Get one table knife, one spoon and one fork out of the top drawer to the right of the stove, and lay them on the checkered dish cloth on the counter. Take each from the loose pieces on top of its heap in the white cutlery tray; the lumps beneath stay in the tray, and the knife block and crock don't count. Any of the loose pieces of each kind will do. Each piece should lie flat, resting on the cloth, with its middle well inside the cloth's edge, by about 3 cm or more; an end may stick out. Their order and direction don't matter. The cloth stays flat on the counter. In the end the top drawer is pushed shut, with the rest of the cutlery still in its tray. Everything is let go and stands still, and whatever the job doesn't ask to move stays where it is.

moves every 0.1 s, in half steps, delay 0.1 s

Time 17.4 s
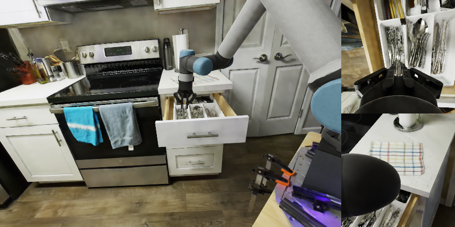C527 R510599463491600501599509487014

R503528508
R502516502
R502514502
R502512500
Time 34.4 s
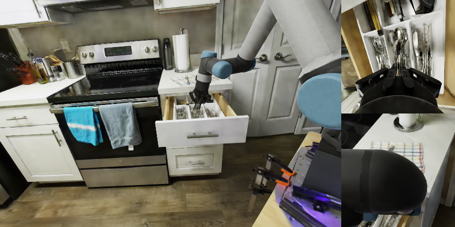C527 R530602467480598504596520479008

R502422504495488472492
R505392506496484460492
R505360512497480450492
R507350513495478446492
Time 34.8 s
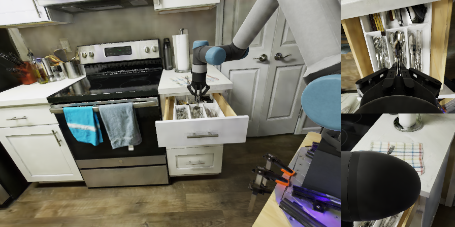C527 R531588468499600500599501485008

R518374559496482456492
R528406598497486466492
R540458637498494484492
R544486644499496492492
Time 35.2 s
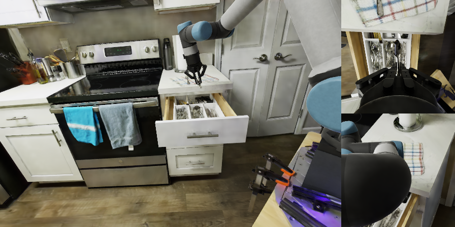C527 R534566479524597499597476496008

R549508650
R549510648
R547512650
R547512650
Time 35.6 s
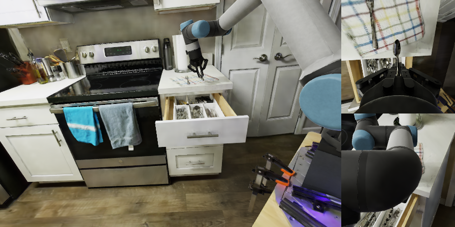C527 R542565506526597500597474497008

R549514650
R549514648
R543524626
R536536605
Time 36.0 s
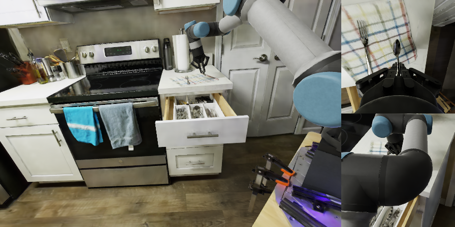C527 R550565532526597500597474497008

R522552556
R511560527
R504556502
R502542502
